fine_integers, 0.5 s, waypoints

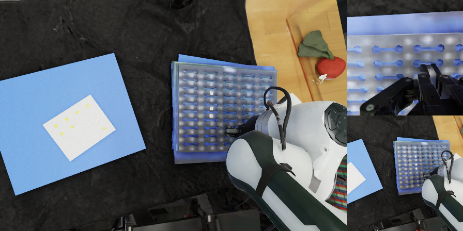R 479 -112 62, 1 0 -100, -6 100 0, 6. Camera 448 238 720, 10 -25 -96, 5 -96 26
47871,-11187,6165,-992,31339,-13,591

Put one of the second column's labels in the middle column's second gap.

48056,-11059,6237,-879,31424,68,1624
